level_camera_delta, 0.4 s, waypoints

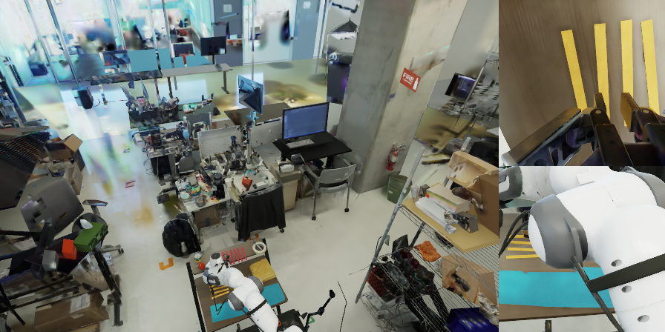R -243 1977 1229, -1 100 0, 19 0 -98, 22. Camera 2040, 0 57 82, 100 0 0

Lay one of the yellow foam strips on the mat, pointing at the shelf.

R503554502499490498500
